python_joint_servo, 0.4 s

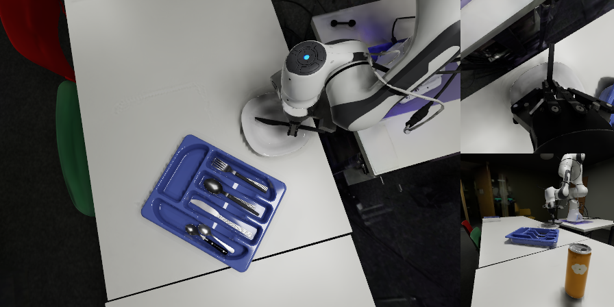R joints 19 8 -9 -154 18 153 25, 360 72 61, -17 8 -98, 51 86 -2, 13. Camera 626 272 817, -7 -21 -97, -96 26 1
arm.servo_j([0.339, 0.147, -0.154, -2.683, 0.313, 2.666, 0.431])
arm.gripper.move(0.013)

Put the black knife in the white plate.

arm.servo_j([0.331, 0.179, -0.134, -2.696, 0.373, 2.727, 0.377])
arm.gripper.move(0.000)
